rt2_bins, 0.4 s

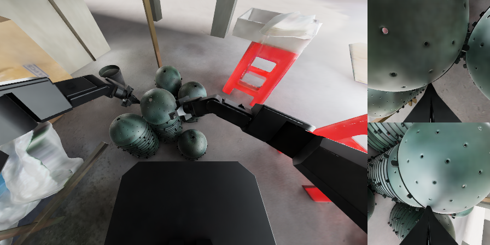R 559 60 325, 44 61 -66, 62 33 71, 0. L 622 279 303, 11 -61 -79, -59 59 -54, 0. Base. Camera 218 22 771, 50 0 -87, 0 -100 0

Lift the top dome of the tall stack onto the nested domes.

0 122 123 151 132 129 131 255 123 122 151 128 127 133 255 128 128 128
